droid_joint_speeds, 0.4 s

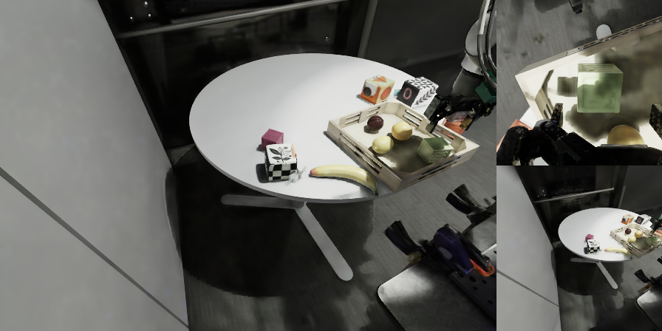R joints -4 9 -15 -150 8 158 -2, 409 -144 101, 0 1 -100, 38 92 1, 87. Camera 141 525 527, 66 -25 -71, -41 -91 -7

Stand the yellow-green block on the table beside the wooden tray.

[-0.01, 0.05, 0.02, 0.00, 0.05, 0.05, -0.05, 0.10]
